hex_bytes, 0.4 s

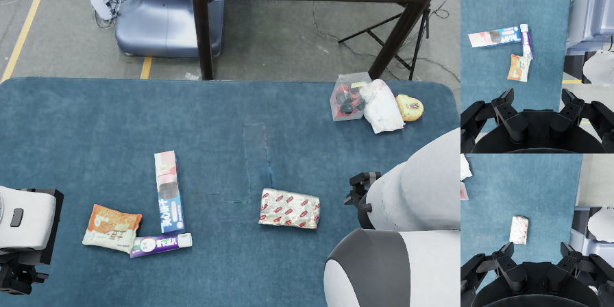R 210 544 98, 0 100 2, 3 2 -100, 85. L -297 559 72, 0 100 -4, 2 -4 -100, 85. Camera 867, 1 92 39, 100 -1 0

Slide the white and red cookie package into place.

7CE76C9418007F7619787800800800800800800003
